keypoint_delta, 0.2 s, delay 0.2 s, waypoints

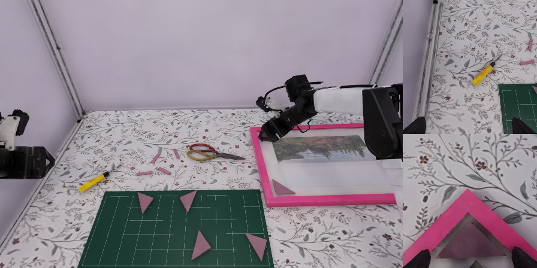R 206 593 715, -43 80 43, 71 1 70, 80. L -410 429 435, 4 72 70, 100 -1 -5, 84. Camera 635, -3 64 77, 100 5 0

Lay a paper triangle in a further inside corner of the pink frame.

R495473504503501500496502494 L499499501507501496498501499
